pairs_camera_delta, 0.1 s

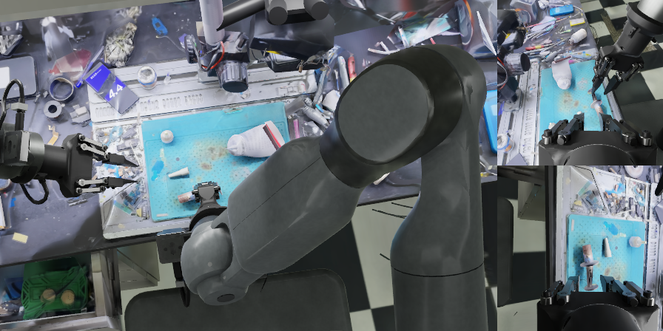R -70 53 1178, -11 -21 97, -15 -96 -23, 34. L -182 12 1090, 69 12 72, -1 99 -15, 24. Camera 1209, 0 -25 -97

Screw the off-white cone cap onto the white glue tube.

R: position x=+1 y=-4 z=-29 rotation rx=+0.4 ry=-0.4 rz=+0.2 grip=+3 | L: position x=+7 y=+2 z=+26 rotation rx=-1.9 ry=+2.6 rz=-4.1 grip=-1
